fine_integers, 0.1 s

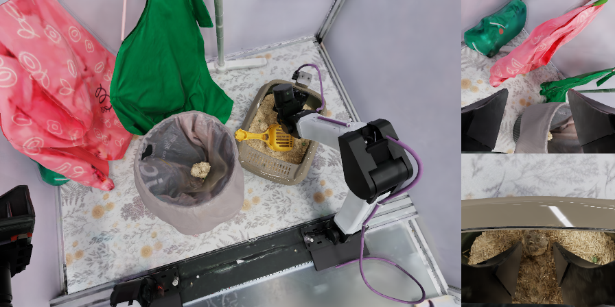R 477 -325 28, 65 -50 -57, -60 -80 1, 45. L 241 334 415, 89 35 -30, 46 -65 61, 87. Camera 144 -1 767, 26 -7 -96, -27 -96 0
47703,-32517,2770,24103,-7991,12595,4459,24082,33418,41468,20576,12151,17383,8740

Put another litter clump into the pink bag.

47849,-32430,2393,24348,-8008,12350,4538,24082,33445,41456,20582,12153,17392,8740
